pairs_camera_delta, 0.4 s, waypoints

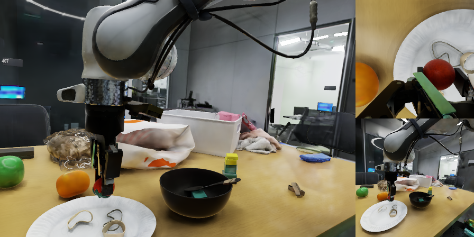R -154 139 472, -7 99 13, 56 14 -81, 42. Camera 279, 6 -99 -13

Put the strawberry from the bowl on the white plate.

position x=-15 y=+26 z=+2 rotation rx=-0.2 ry=+1.5 rz=-0.1 grip=-40
